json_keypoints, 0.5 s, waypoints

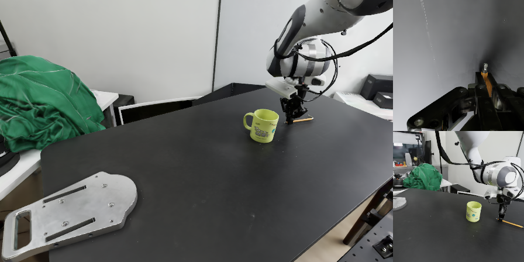R 579 -374 18, -5 -6 -100, 97 -22 -4, 8. Camera 130 381 474, 69 -46 -55, -53 -84 3
{"arm": {"points": [585.4, -367.0, 137.7, 565.7, -370.7, 18.6, 592.6, -376.8, 17.5]}}

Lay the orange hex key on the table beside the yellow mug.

{"arm": {"points": [587.6, -366.6, 134.4, 576.5, -369.7, 14.5, 596.0, -374.1, 14.5]}}
